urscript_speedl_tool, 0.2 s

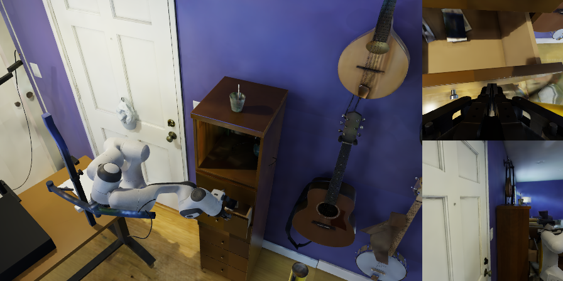R 64 1387 1039, 42 87 26, 81 -22 -55, 1. Camera 856, -1 64 77, 100 1 0

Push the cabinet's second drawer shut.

speedl(in_tool([0.086, -0.017, 0.047, 0.05, 0.34, 0.06]), a=5)
rq_move(255)
